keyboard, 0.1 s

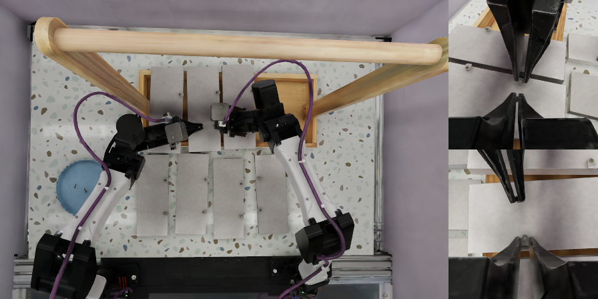R 25 809 77, -85 52 -1, 1 3 100, 9. L -28 780 68, 95 19 26, 27 -2 -96, 5. Camera 900, 5 100 1, 100 -5 0

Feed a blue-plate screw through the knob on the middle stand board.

R> f1 x5 L> x5
